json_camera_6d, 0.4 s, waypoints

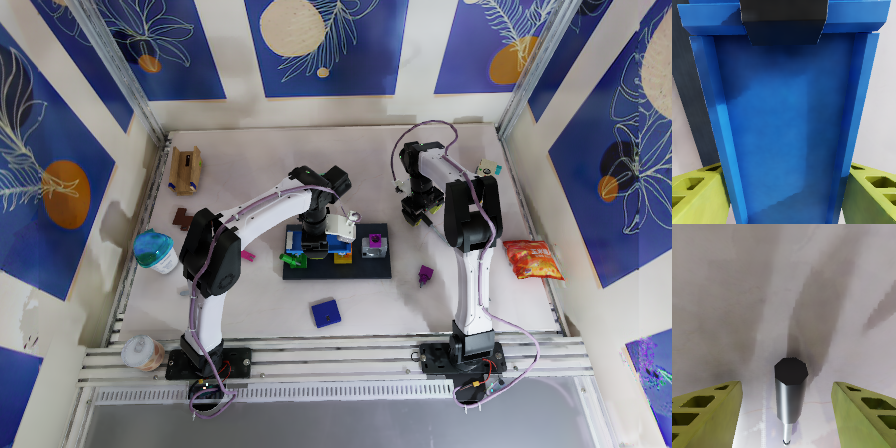R 259 -21 1086, 23 58 78, 81 -55 18, 53. L -49 48 967, 2 52 86, 0 86 -52, 60. Camera 949, -2 -51 -86
{"right": {"position": [0.259, -0.021, 1.086], "rotation": [-0.534, -0.596, 0.600, 0.815, -0.552, 0.177], "gripper": 0.053}, "left": {"position": [-0.049, 0.048, 0.967], "rotation": [1.000, -0.010, -0.015, 0.001, 0.855, -0.518], "gripper": 0.060}}

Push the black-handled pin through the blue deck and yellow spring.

{"right": {"position": [0.259, -0.020, 1.087], "rotation": [-0.532, -0.599, 0.599, 0.821, -0.538, 0.192], "gripper": 0.052}, "left": {"position": [-0.049, 0.048, 0.968], "rotation": [1.000, -0.011, -0.017, 0.000, 0.855, -0.519], "gripper": 0.019}}
